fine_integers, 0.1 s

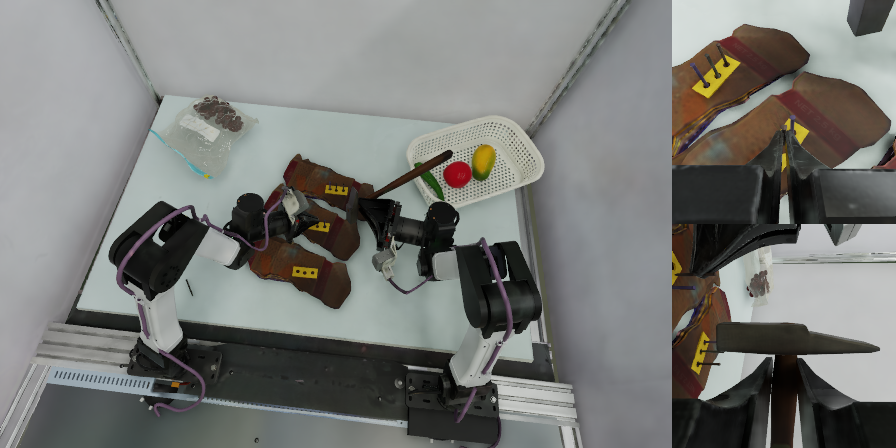R 373 -73 158, 16 99 -5, 2 4 100, 20. L 372 43 70, 51 -83 -23, -86 -52 -2, 2. Camera -91 -43 955, 46 3 -89, 10 -99 2
37294,-7283,15842,1964,21908,20944,1968,37248,4291,6994,18013,-10399,14500,226

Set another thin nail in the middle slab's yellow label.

37275,-7268,15843,1956,21913,20949,0,37339,4416,6545,18257,-10366,14348,0
